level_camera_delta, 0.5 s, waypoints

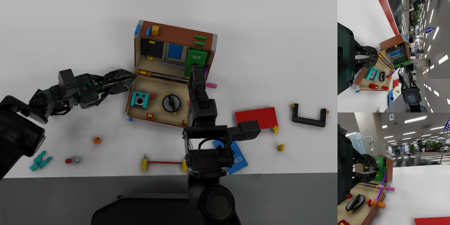R 78 733 243, -9 37 92, -7 92 -38, 16. L -89 807 244, 87 32 38, 40 1 -92, 0. Camera 843, 2 98 17, 100 -2 0

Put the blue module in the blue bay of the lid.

R502509516499500500484 L496512494497499502500
